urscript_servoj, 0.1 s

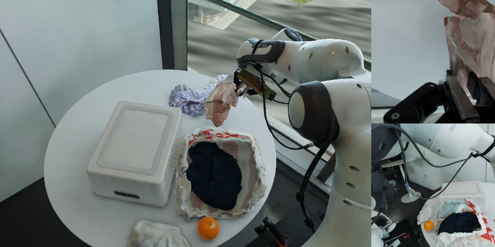R joints -28 31 1 -98 29 140 13, 674 -291 191, 36 17 -92, 80 44 40, 24. Camera 60 336 969, 56 -33 -76, -51 -86 0
servoj([-0.4865, 0.5341, 0.0088, -1.7062, 0.5082, 2.4477, 0.2223])
rq_move(186)

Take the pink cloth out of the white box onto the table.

servoj([-0.5291, 0.5913, 0.0274, -1.6955, 0.5942, 2.5227, 0.2099])
rq_move(255)
